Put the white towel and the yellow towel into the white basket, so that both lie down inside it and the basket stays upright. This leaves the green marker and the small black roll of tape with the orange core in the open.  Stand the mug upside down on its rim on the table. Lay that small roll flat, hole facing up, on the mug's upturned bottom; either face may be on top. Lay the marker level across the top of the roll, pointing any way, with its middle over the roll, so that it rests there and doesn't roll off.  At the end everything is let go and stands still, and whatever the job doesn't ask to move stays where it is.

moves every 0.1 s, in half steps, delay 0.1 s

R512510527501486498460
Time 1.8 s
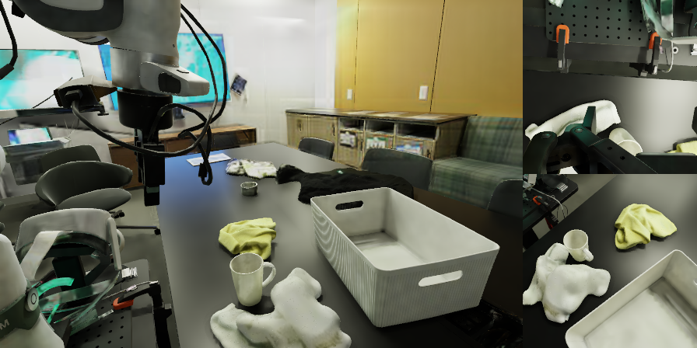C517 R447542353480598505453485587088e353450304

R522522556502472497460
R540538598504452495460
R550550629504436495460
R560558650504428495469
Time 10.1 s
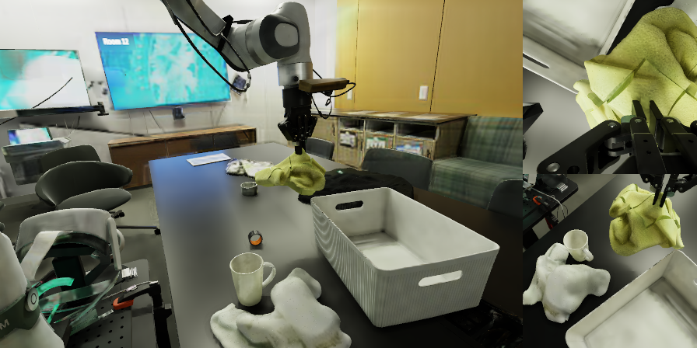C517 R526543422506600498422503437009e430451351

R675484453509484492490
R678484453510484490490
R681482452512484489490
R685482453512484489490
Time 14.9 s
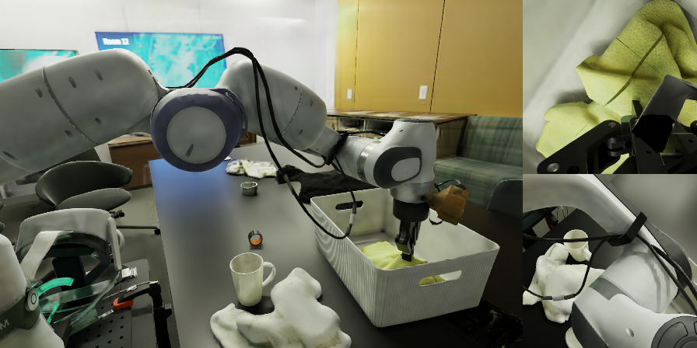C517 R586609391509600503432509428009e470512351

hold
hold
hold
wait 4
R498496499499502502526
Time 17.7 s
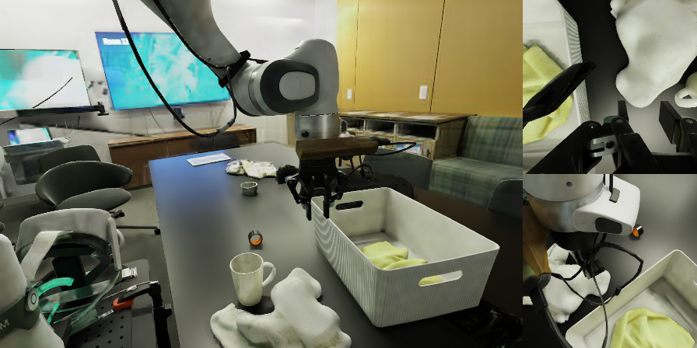C517 R519570376500600497400500500036e426445339

R393532445507542501500
R436544472507526501500
R473530492506514499500
R496514502506510499500
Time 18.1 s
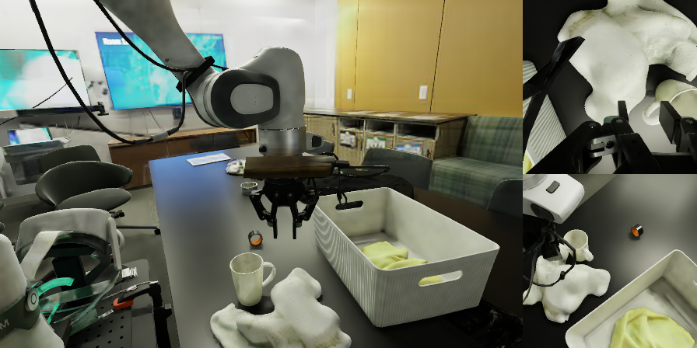C517 R505576369499600498401499514036e416441334

R506500505506508499500
R512496507506506499500
R512494507504506498500
R511494506504506498500
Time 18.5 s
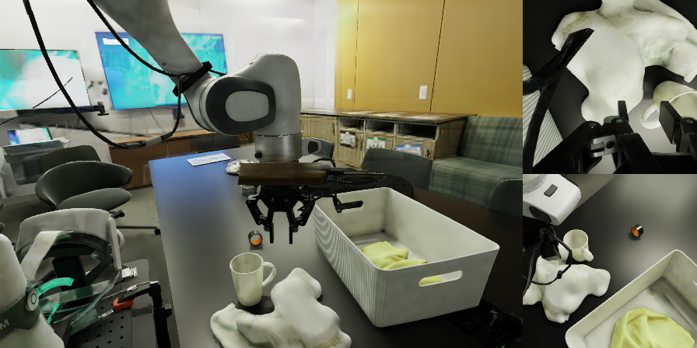C517 R504577369499600498401499515036e416441334

R509496505504504498500
R506496505
R505496504
R503498502
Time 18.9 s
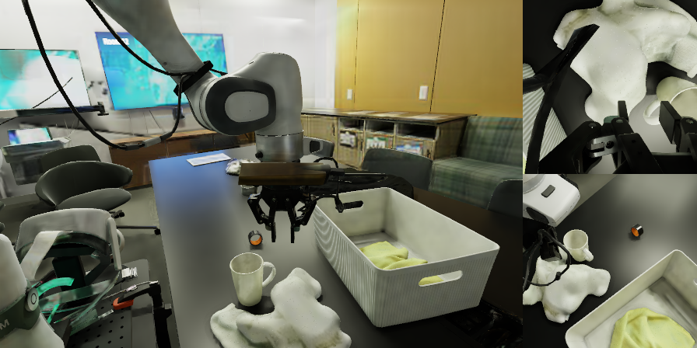C517 R505576369500600500402500518036e417441334

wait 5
R500524500
R500546500
R500568500
R496584499
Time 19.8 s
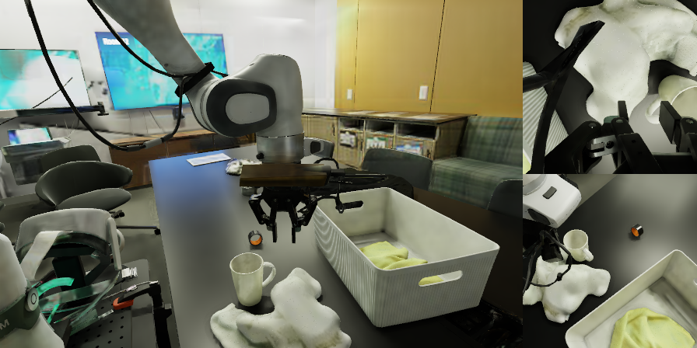C517 R506579370501600500402501518036e419442336

R496584499
R496578499
R497568500
R496562502
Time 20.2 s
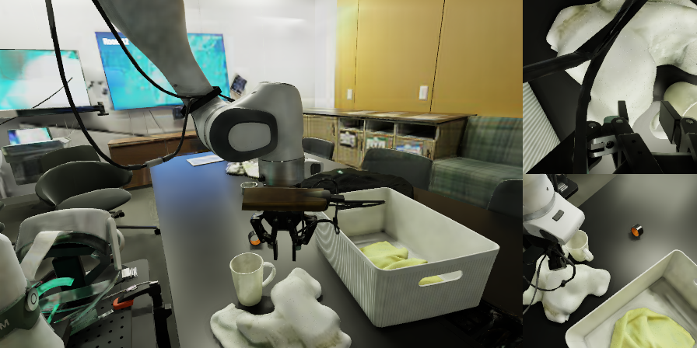C517 R506590369500600500402500518036e425445339

R498558503
R498558503
R496550505
R496542505
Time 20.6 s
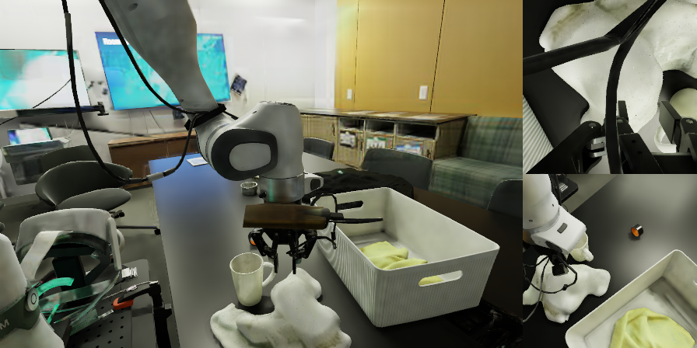C517 R505597369500600500402500518036e430447341

R498528506
R501518506
R501510506
R501506506
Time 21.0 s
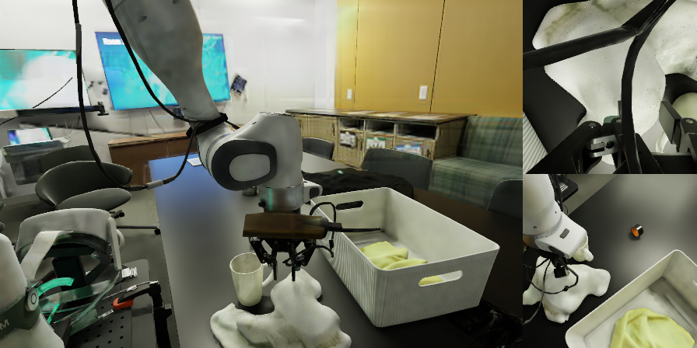C517 R505600369500600499402500518036e432449342

R501506506
R501506506
R501506506
R502506501
R501504498
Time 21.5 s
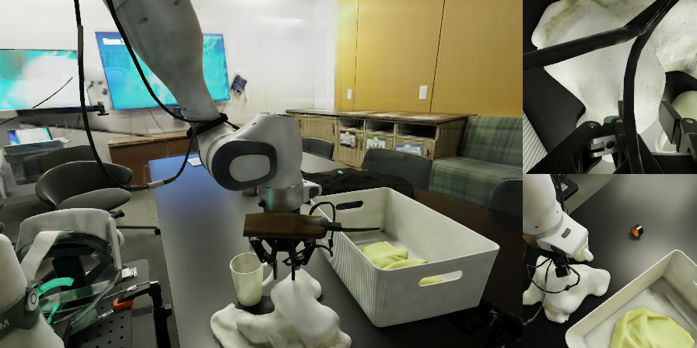C517 R505601370500600500402500517036e432449343

R502502497
hold
hold
hold
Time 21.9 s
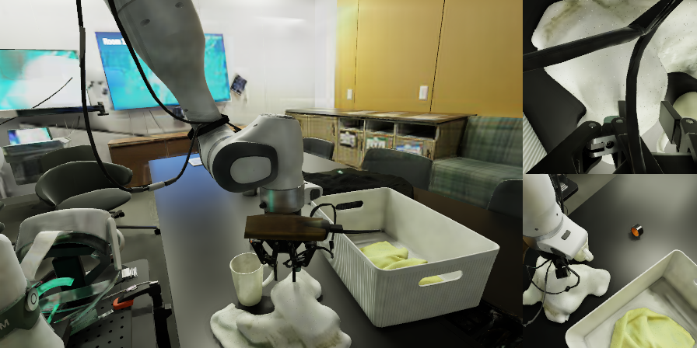C517 R505601369500600500402500517036e433449343

hold
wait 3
R497500500499502502464
R497500500499502502464
R497500500499502502467
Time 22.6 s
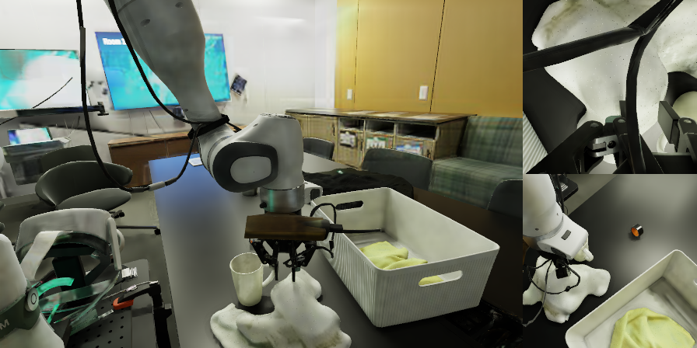C517 R505601370500600500402500517024e433449343

R497500500499502502476
R497500500499502502485
R497500500499502502491
R497500500499502502491
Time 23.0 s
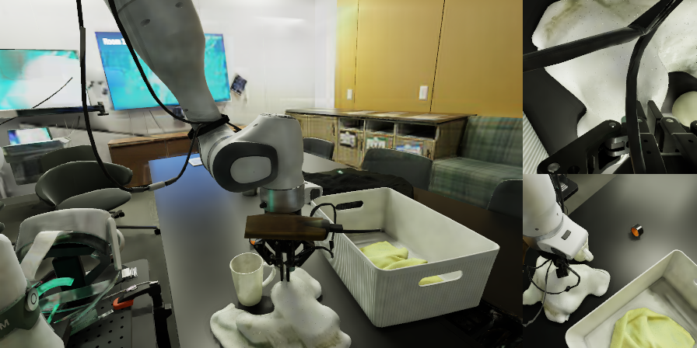C517 R505601370500600500402500517009e433449343

R497500500499502502491
hold
hold
hold
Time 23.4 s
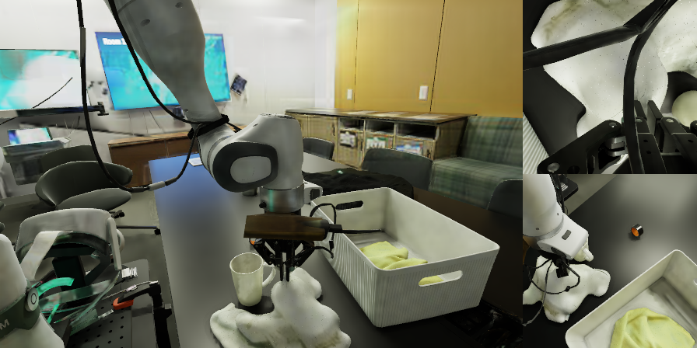C517 R505601370500600500402500518009e433449343

hold
R501466496
R502432494
R501378493
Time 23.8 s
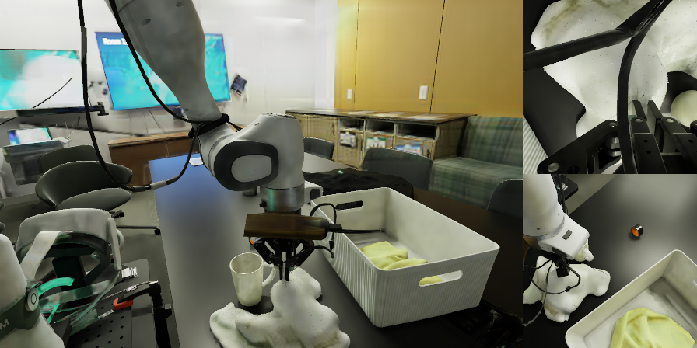C517 R505600370499600499402499519009e431448342

R499334492
R496304486
R492290484
R491290483
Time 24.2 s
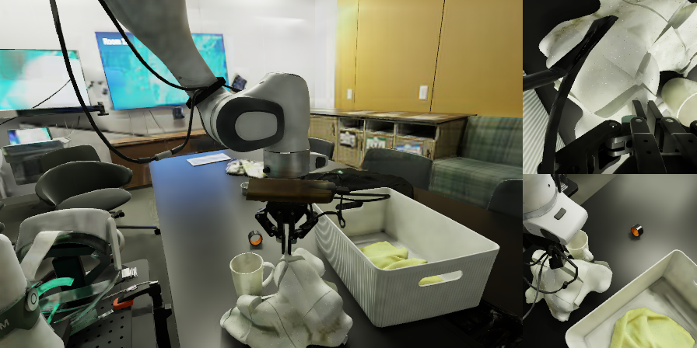C517 R507577370497600500402498519009e419442336

R488296483
R502308501495498493491
R516318518493498492491
R541346558487500490491
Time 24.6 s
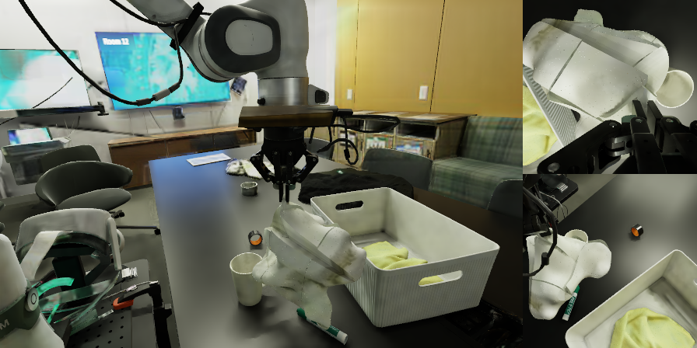C517 R507547370499600500402499519009e406438329

R561372590482502488491
R583406617477502487491
R601430634477502487491
R629452633478504485491
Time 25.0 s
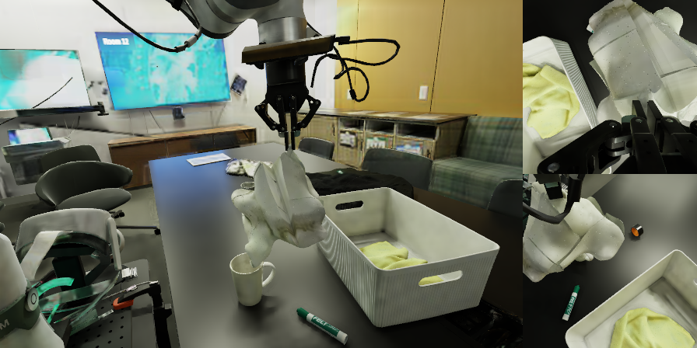C517 R512529383505600494402506520009e406438331

R650464627481506485491
R672476611488506483491
R686482600492506481491
R697490583498504480491
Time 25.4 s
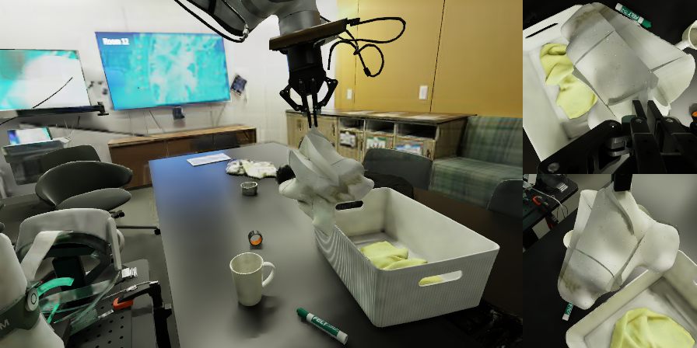C517 R533522403514598487404516521009e424446344

R703496572502504478491
R690500559503504480491
R678500549503504480491
R642500536502502484491
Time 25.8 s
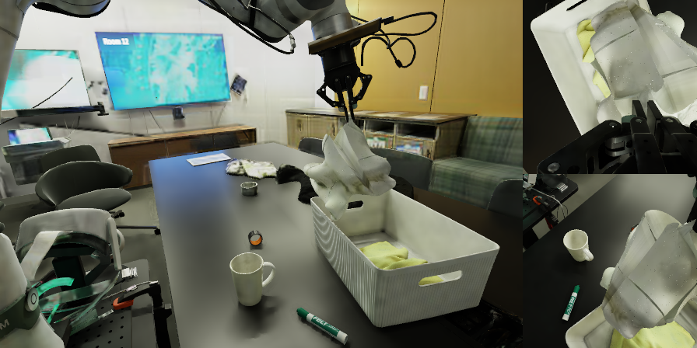C517 R557522413522597489406524524009e440459355

R611498527501500486491
R576496514500498490491
R550492504498496493491
R532490498498496496491
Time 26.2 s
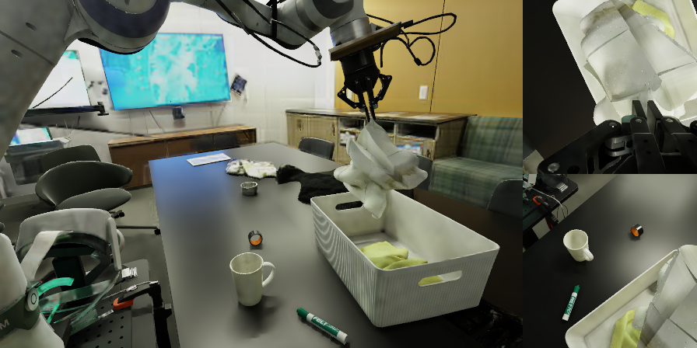C517 R568523417526596490408528526009e448470360

R525490494
R522492492498496496491
R520496491498496496491
R517500491
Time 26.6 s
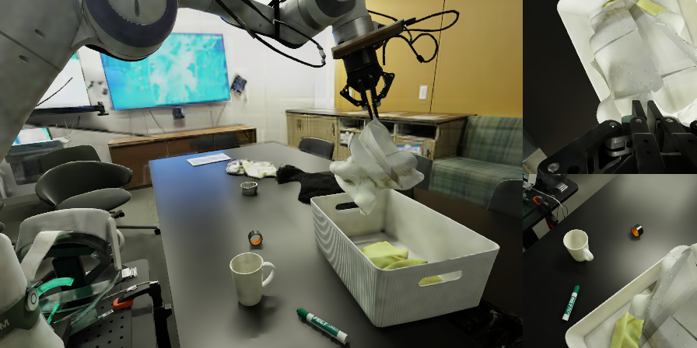C517 R570521416527596490408529526009e450472360

R512502494
R507502501
R503500502
R501498506
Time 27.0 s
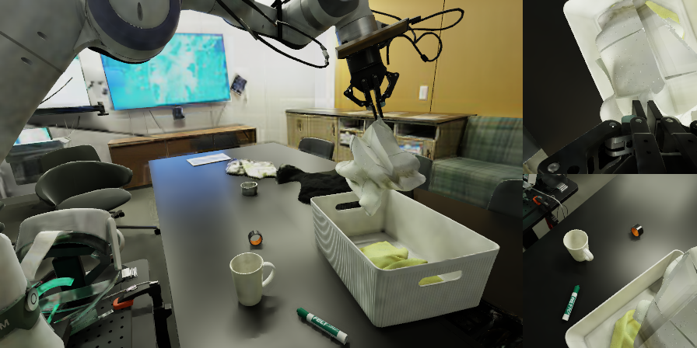C517 R571522415528595489408530525009e451473360

R499498504
hold
hold
hold
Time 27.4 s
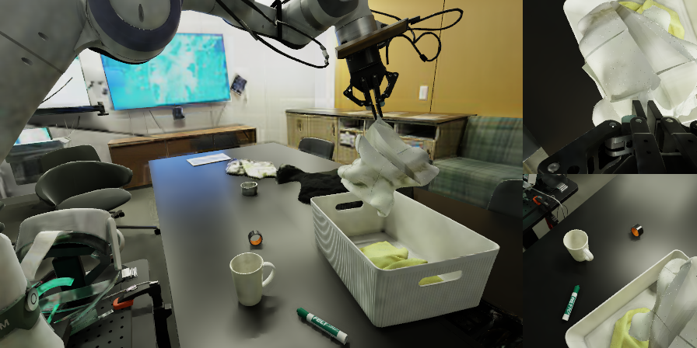C517 R571521416528595489408530525009e451473360

R500534497502500504491
R499566494503500510491
R501612493503502515491
R501644493505502519491
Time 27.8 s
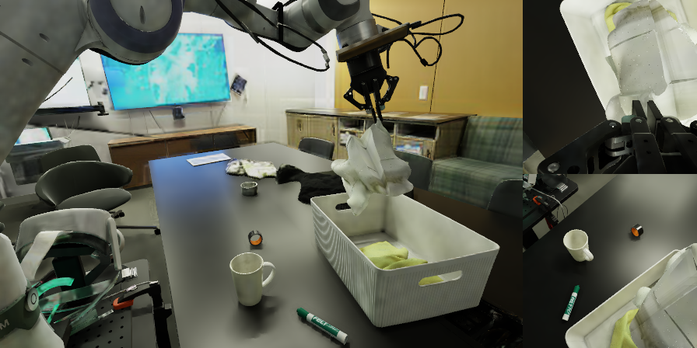C517 R571527415525596489407527525009e452475360

R501664496508502522491
R498668496510502523491
R504658501511502519491
R509648505513502516491
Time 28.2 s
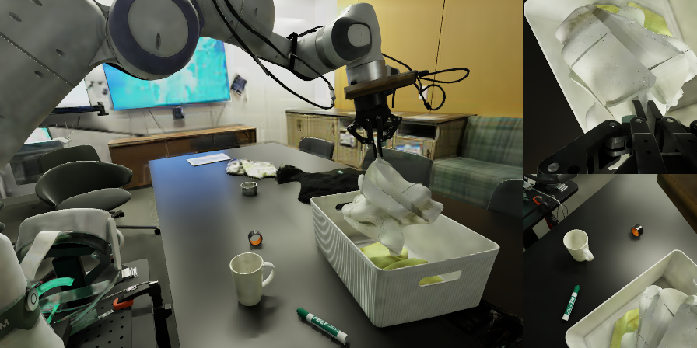C517 R572552412514598489405517527009e457482360

R526628513518500507491
R539614521521500499491
R550602524521500493491
R554596525522500492491
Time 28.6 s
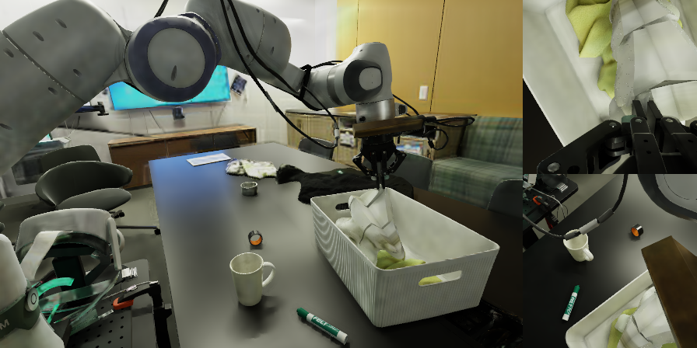C517 R575569412513599495405514527009e461490359

R540588524518500494491
R525584520515500494491
R510572516510500497491
R501564511508500499491
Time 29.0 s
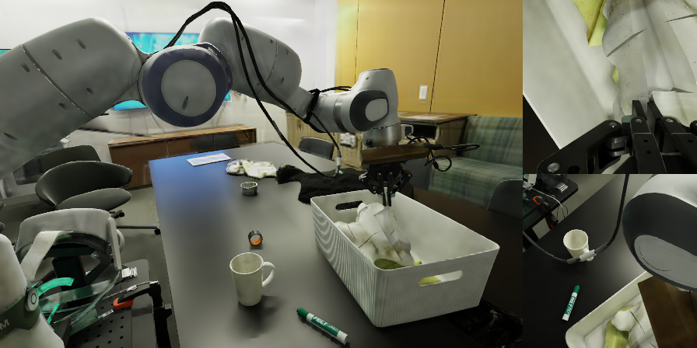C517 R581583414517599502405516528009e464498359

R497546508507500501491
R496532505
R494522501
R493516502
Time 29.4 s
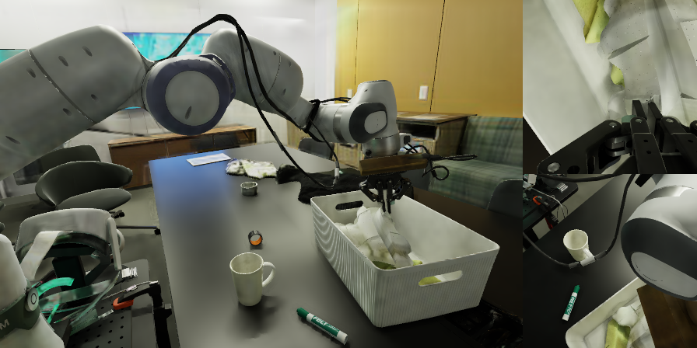C517 R582587415518598503405516528009e465501359

R492516501
R493514499
R494510498
R494506498
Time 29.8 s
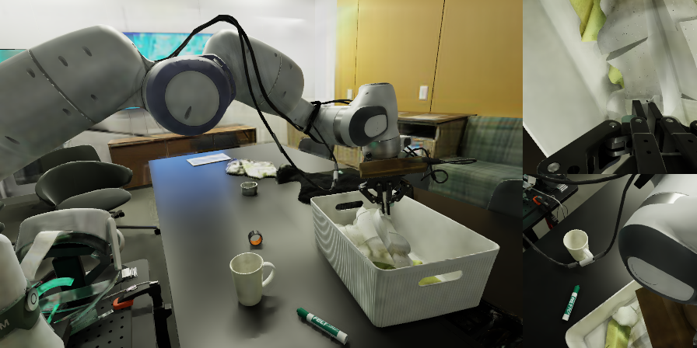C517 R581589416517598505405515529009e465501359

R497500498
R498498496
R498496496
R498496496
R498496496
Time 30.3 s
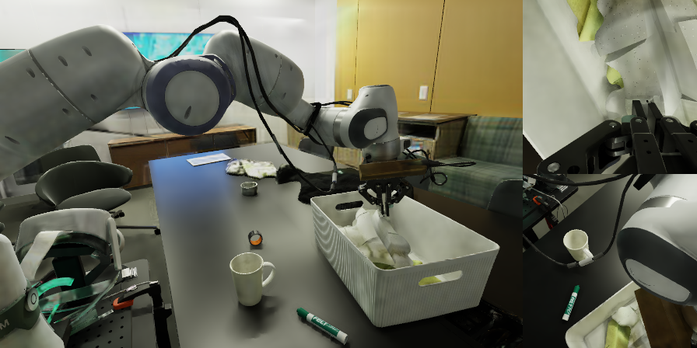C517 R581589416517598506405515529009e465501359

R498498496
hold
hold
hold
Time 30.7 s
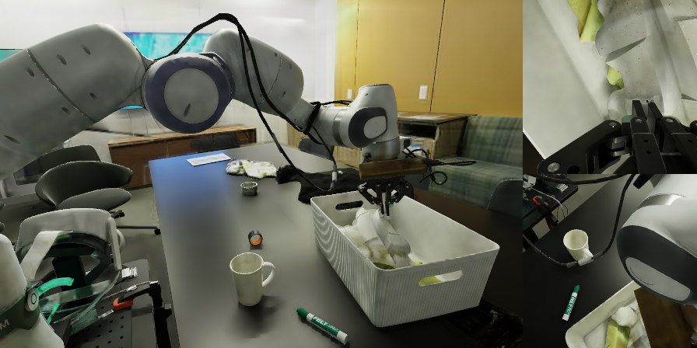C517 R581589416517598505405515528009e465500359

hold
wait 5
R500498500499500502536
R500498500499500502536
R494464498499500502535
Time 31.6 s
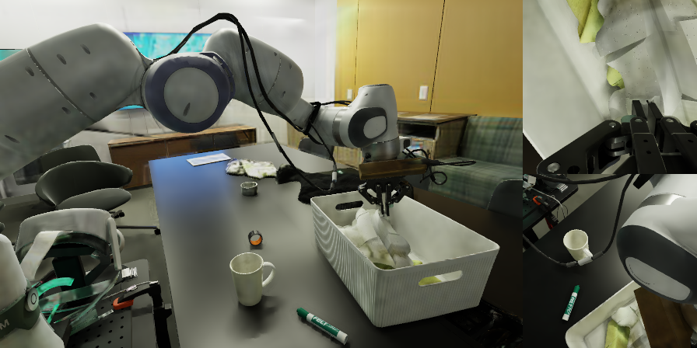C517 R581589415517598505405515528013e465500359

R486432499499500502527
R454398494495508506518
R420372488493514512509
R375404474484532523500
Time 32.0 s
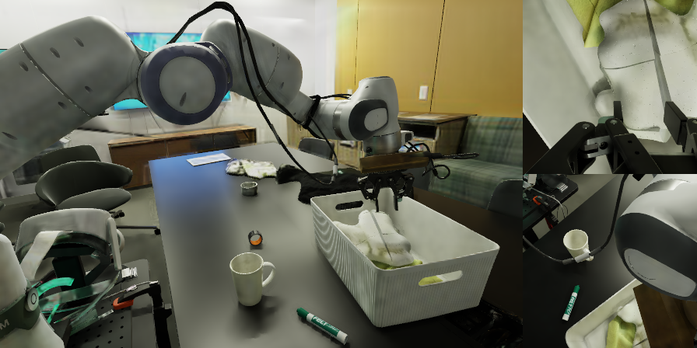C517 R580583414517599503406515529044e464495358

R341446465478546534500
R320490459472556539500
R317518457470560540500
R320528456470562540500
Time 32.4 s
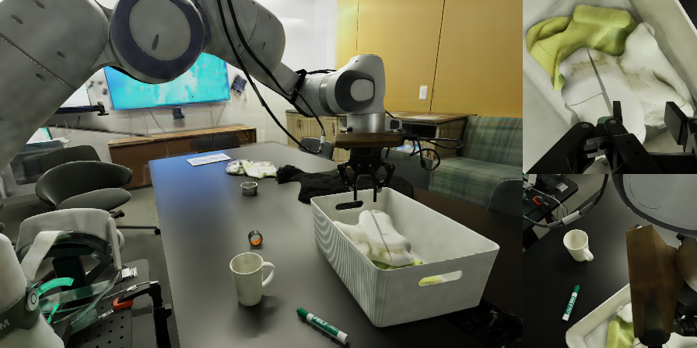C517 R560575408500600490412504548045e457481359

R324526457470562540500
R327520460470564540500
R329516461470564538500
R329512464470562538500
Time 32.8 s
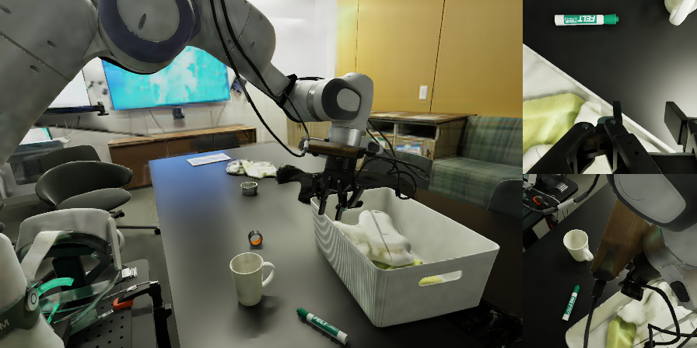C517 R531583399469593479435496576045e454477360

R331512465469562539500
R349530472474554533500
R368548477476544527500
R408552488485528516500
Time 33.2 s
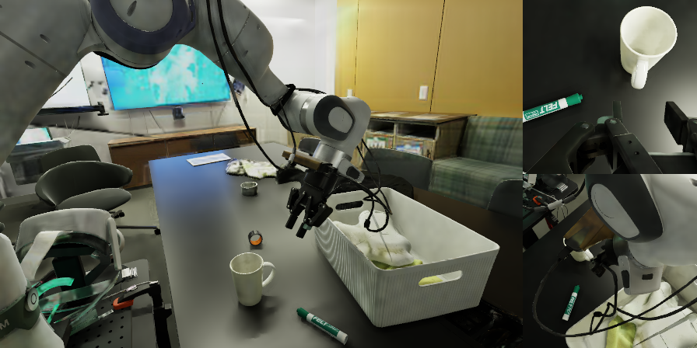C517 R511588393448583478456497590045e453475359

R440548498491516508500
R476528511494510501500
R497514520498506496500
R507504523499504494500
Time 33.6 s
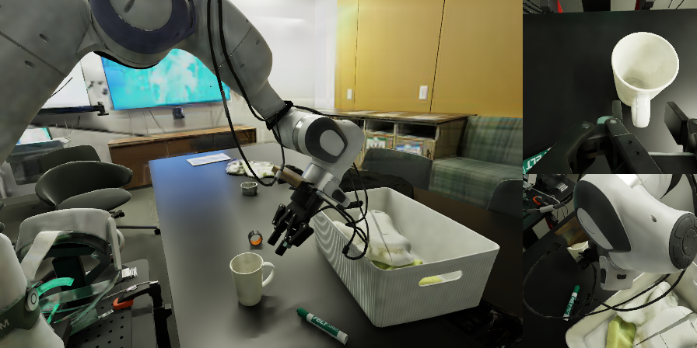C517 R500595389440577478464499593045e453475359

R510502526499502494500
R510500526501502496500
R510500526501502496500
R510500523
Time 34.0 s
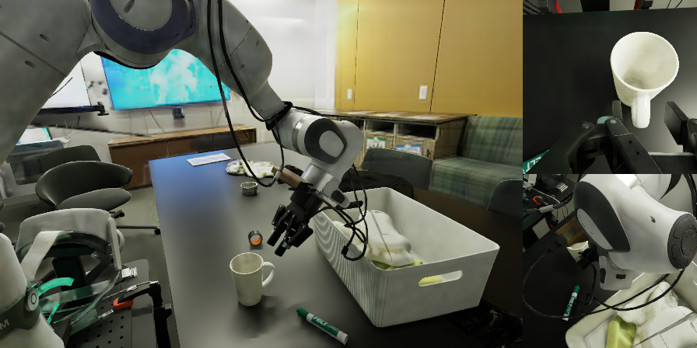C517 R500595390441578478465500594045e453475359

R508500519
R506500512
R505502507
R504504501
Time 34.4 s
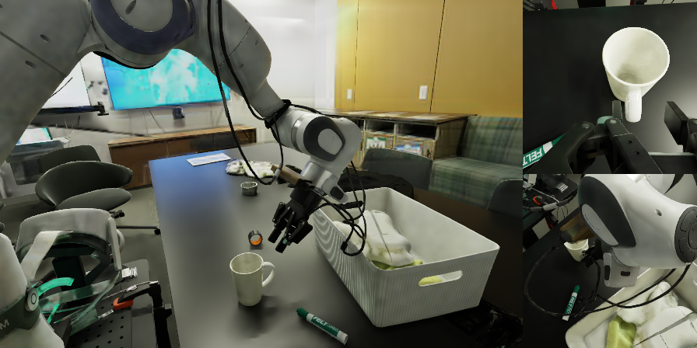C517 R501595392442579479466500594045e453475360

R501504498
R500504497
hold
hold
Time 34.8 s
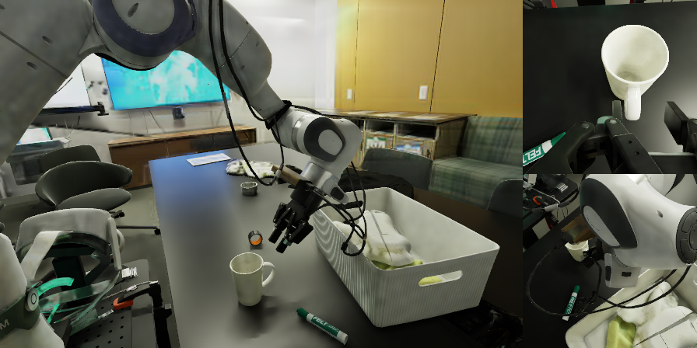C517 R501596392442578479466500594045e453475360

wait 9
R492522497
R488548496500502500500
R484566495
R482578493
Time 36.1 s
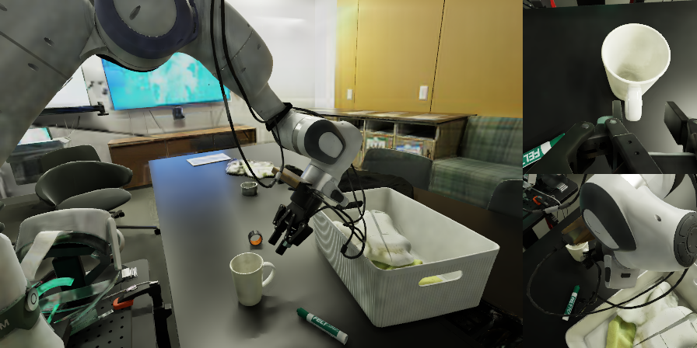C517 R500599392441578479466500594045e454477360

R481578495
R482572496
R486558499
R490546500
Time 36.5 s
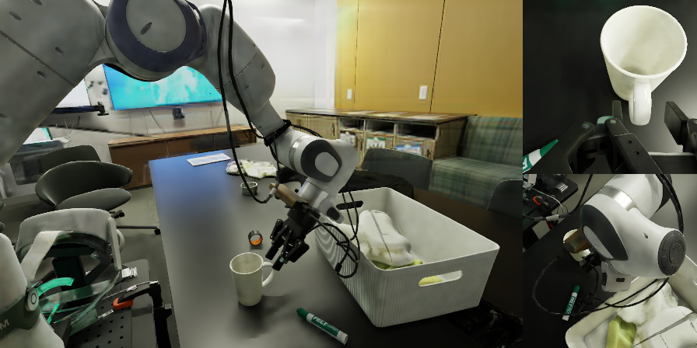C517 R498608391441578478466500594045e455480361

R494528501
R496518502
R494516501
R494516501
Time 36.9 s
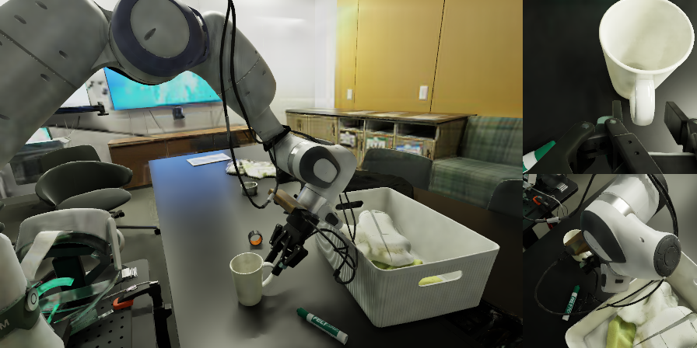C517 R497611391441578478466500594045e456482362

R494516501
R494516501
R493514499
R491512498
R491512495
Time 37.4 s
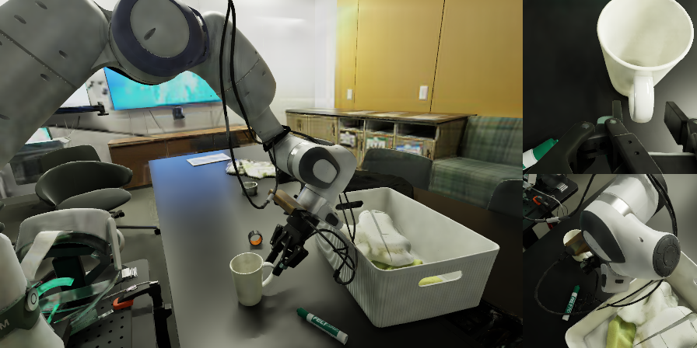C517 R498611391442579479467500594045e456481362

R491510495
R491510495
R491510495
R491510495
R491510495
R491510495
R491510495
R491510495500500500460
R491510495500500500460
R491510495500500500460
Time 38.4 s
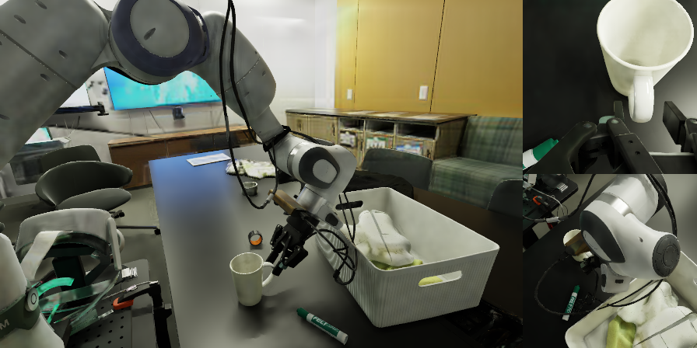C517 R498611391442579479467500594033e456481362

R491510495500500500467
R491510495500500500476
R491510495500500500486
R491510495500500500486
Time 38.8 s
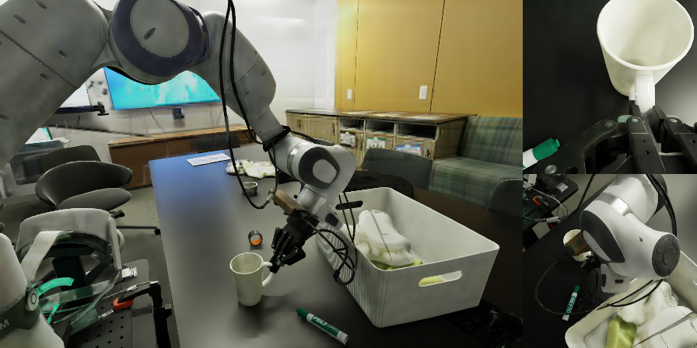C517 R498611391442579479467500594014e456481362

R491510495500500500486
R491510495
R491510495
R491510495
R491510495
R491476495
R491444495
R490412490495508491490
R489382481491518480490
R489394468482532465490
R485416458476540453490
